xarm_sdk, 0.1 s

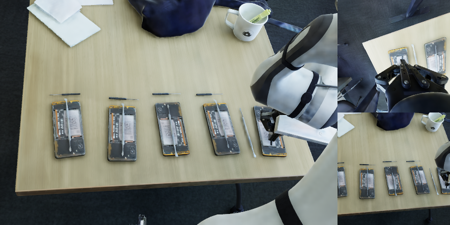R 436 -273 33, -1 -2 -100, 26 97 -2, 5. Camera -32 211 850, 53 -21 -82, -9 -98 19
arm.set_servo_cartesian([435.8, -272.6, 33.0, -179.0, -0.2, 165.0])
arm.set_gripper_position(43)

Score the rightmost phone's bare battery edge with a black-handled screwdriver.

arm.set_servo_cartesian([443.5, -272.7, 24.1, -179.8, 0.0, 164.1])
arm.set_gripper_position(0)
